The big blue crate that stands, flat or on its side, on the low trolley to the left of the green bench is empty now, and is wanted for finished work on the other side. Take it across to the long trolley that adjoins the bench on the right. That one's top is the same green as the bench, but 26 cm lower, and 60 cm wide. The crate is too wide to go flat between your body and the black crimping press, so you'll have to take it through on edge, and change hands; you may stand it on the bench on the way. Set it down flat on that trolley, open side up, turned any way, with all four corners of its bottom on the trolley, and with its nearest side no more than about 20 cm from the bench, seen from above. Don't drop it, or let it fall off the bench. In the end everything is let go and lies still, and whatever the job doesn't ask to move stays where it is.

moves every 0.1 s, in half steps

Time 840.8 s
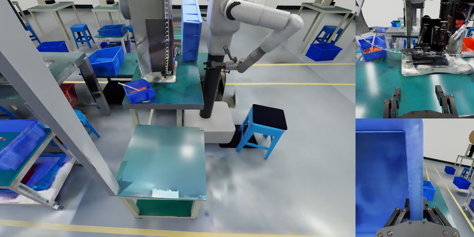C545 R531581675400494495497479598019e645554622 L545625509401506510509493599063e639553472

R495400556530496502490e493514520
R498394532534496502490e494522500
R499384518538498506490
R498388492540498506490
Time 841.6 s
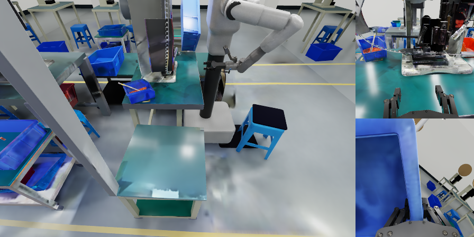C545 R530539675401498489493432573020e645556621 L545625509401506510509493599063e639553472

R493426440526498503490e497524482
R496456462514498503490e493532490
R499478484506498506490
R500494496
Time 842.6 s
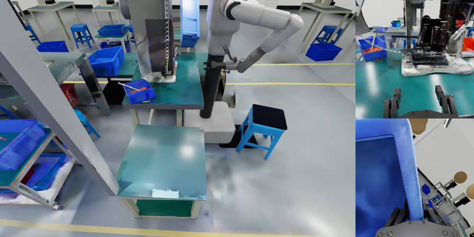C545 R529532668401498488493426566020e644559620 L545625509401506510509493599063e639553472

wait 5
R500504508504500498490e499500510
R500514534516498495490e494502534
R500530568532498492490e486502567
R497542594539496488490e477502587
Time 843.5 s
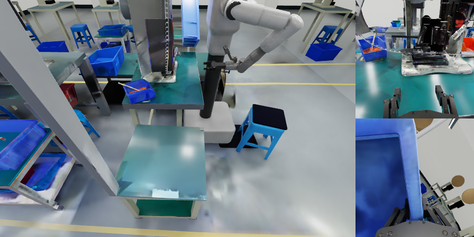C545 R529536677401504486489416553020e642559628 L545625509401506510509493599063e639553472

R494554606543494482490e467502600
R488560611543494480490e459500598
R485558603539496480490e457496588
R484550583529496482490e462494568
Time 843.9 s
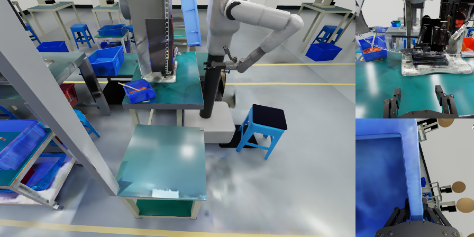C545 R527549698404523486474407526019e635559646 L545625509401506510509493599063e639553472

R491532553517496487490e472496544
R495512520508498494490e487498519
R498502506
hold
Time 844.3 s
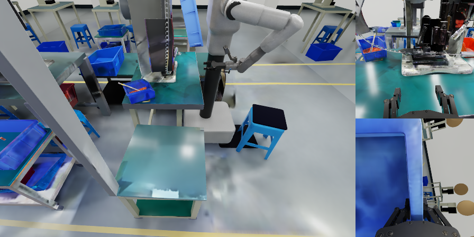C545 R526551702405527486471407521019e632559651 L545625509401506510509493599063e639553472

hold
hold
hold
hold
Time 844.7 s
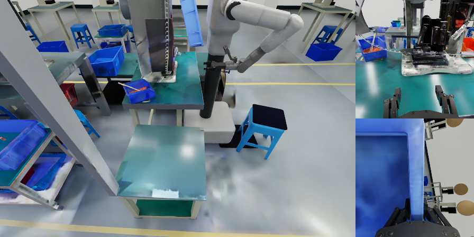C545 R526551702405527486470407520019e632559651 L545625509401506510509493599063e639553472

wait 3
R498508502e500504498
R496532504500502494490e498510498
R492562504501502488490e496518496
R490588501503502484490e494526494
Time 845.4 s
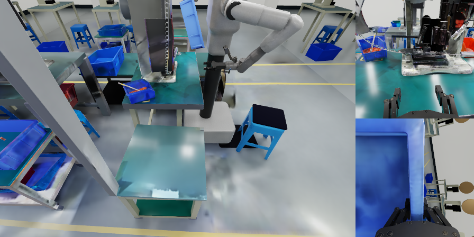C545 R525561704407534488464409519019e631561651 L545625509401506510509493599063e639553472

R486604497505502482490e492534492
R483618491505500480490e489538491
R481624485507498478490e485540491
R479626479509498478490e483542491
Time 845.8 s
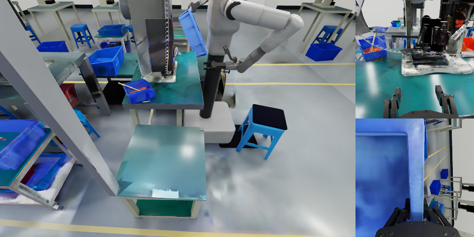C545 R523586703414550492449415514019e629568649 L545625509401506510509493599063e639553472

R479620475509496478490e481542491
R476610469509492480490e480542493
R476598469511492481490e480538493
R476582469511492485490e482534493
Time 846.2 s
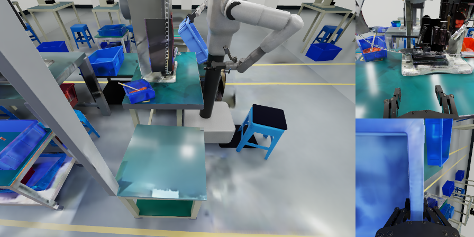C545 R519608699423564494436423505019e625576648 L545625509401506510509493599063e639553472

R479566473509492487490e484528495
R483548477506494492490e486520497
R487526483504496496490e492512496
R493512490e496506498
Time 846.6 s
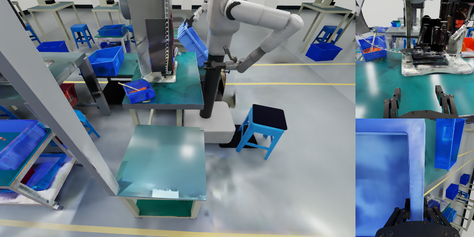C545 R516616696426568494432426500019e623580647 L545625509401506510509493599063e639553472

R498504494
R500502496
R500504496
R500504496
R500502496
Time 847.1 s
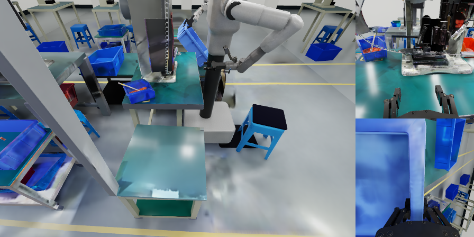C545 R516617696427568494432426499019e622580647 L545625509401506510509493599063e639553472

hold
hold
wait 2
R494512502500500498490e492504504
R478538507496502492490e471520514
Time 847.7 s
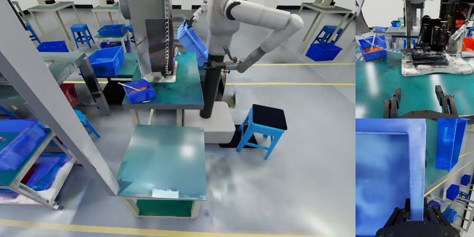C545 R515619696428569494431428500019e620581648 L545625509401506510509493599063e639553472

R455566512493504484490e439536527
R431580512493504480490e414546535
R414580511495504476490e394544540
R411570513499504472490e386534542
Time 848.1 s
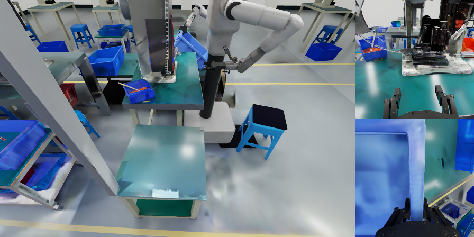C545 R503636699441581494419442505019e604589654 L545625509401506510509493599063e639553472

R419556518502504470490e386520540
R431532522505504474490e398506535
R447514523507504480490e419498528
R469502518505502488490e449496517
